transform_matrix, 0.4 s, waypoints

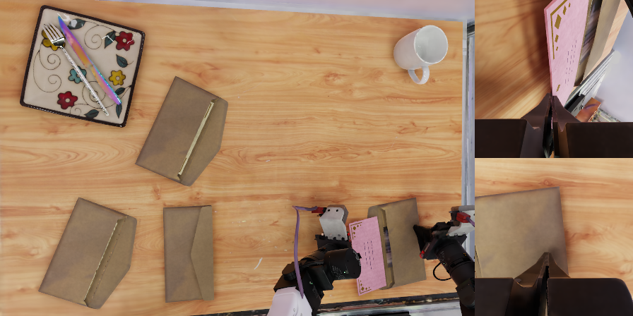R 257 -410 28, 61 3 -79, 5 -100 0, 0. L 187 -231 31, 9 -78 -62, 10 -62 78, 1. Camera 448 204 857, -2 -18 -98, 1 -98 18
right matrix: 0.792 0.054 0.608 0.257 0.046 -0.999 0.030 -0.410 0.608 0.004 -0.794 0.028; gripper: 0.000
left matrix: 0.991 0.096 0.093 0.187 0.133 -0.616 -0.777 -0.231 -0.017 0.782 -0.623 0.031; gripper: 0.001

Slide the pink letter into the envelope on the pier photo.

right matrix: 0.819 0.047 0.572 0.247 0.035 -0.999 0.033 -0.407 0.573 -0.007 -0.819 0.017
left matrix: 0.987 0.099 0.123 0.195 0.158 -0.585 -0.795 -0.244 -0.007 0.805 -0.594 0.036; gripper: 0.000
